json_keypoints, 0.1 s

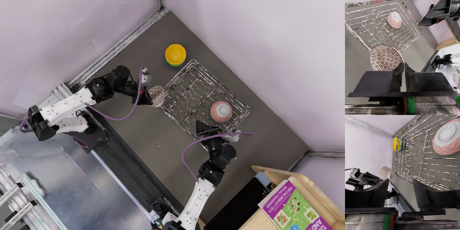R 410 -91 228, 55 74 -38, 13 -53 -84, 74. L 317 141 233, 53 -73 -43, -58 -68 44, 5. Camera 238 -79 1199, 11 11 -99, 73 -68 0
{"right": {"points": [343.1, -179.7, 273.5, 403.5, -66.0, 266.9, 415.8, -116.2, 188.1]}, "left": {"points": [253.8, 228.4, 285.2, 310.3, 132.4, 238.8, 324.7, 149.4, 227.7]}}

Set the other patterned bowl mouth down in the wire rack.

{"right": {"points": [319.2, -177.3, 262.6, 378.0, -63.1, 274.4, 388.2, -98.5, 187.3]}, "left": {"points": [239.8, 203.1, 311.3, 302.0, 101.9, 291.7, 314.4, 113.5, 281.2]}}
